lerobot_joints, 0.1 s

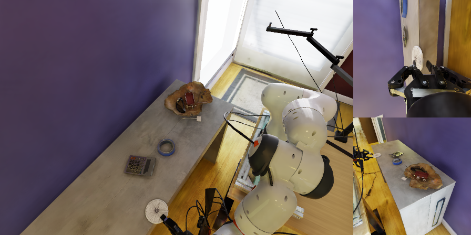R joints 95 65 -14 -92 -64 110 64, 295 519 9, 92 -26 -31, -29 8 -95, 40. Camera 135 698 1032, 30 -54 -79, -88 -48 0
{"j1.pos": 95.0, "j2.pos": 65.3, "j3.pos": -13.8, "j4.pos": -92.4, "j5.pos": -63.7, "j6.pos": 110.5, "j7.pos": 63.9, "grip.pos": 46}

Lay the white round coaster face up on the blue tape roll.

{"j1.pos": 95.1, "j2.pos": 65.3, "j3.pos": -13.8, "j4.pos": -92.3, "j5.pos": -63.7, "j6.pos": 110.4, "j7.pos": 63.9, "grip.pos": 42}
